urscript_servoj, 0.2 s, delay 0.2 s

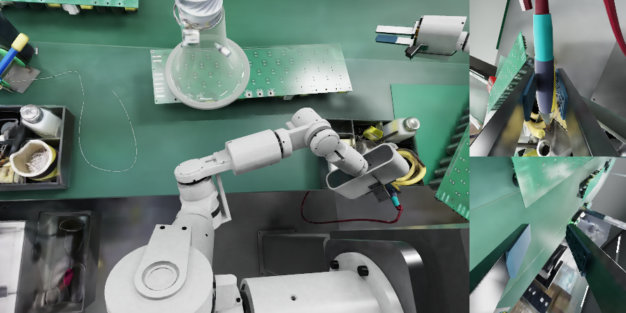R joints -7 66 -22 -62 -11 -20 -12, 615 -179 172, 44 75 -49, -5 57 82, 40. L joints 49 98 -15 -77 105 -49 -73, 174 -153 123, -25 -80 -54, -31 60 -74, 20. Camera 94 369 809, 25 -16 -96, -5 -99 15
servoj([-0.1242, 1.1523, -0.3899, -1.0840, -0.1905, -0.3464, -0.2169]) # right
rq_move(146) # right
servoj([0.8616, 1.7048, -0.2648, -1.3362, 1.8398, -0.8482, -1.2714]) # left
rq_move(202) # left

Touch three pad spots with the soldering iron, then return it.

rq_move(147) # right
servoj([0.8472, 1.7012, -0.2443, -1.3261, 1.8227, -0.8252, -1.2658]) # left
rq_move(255) # left
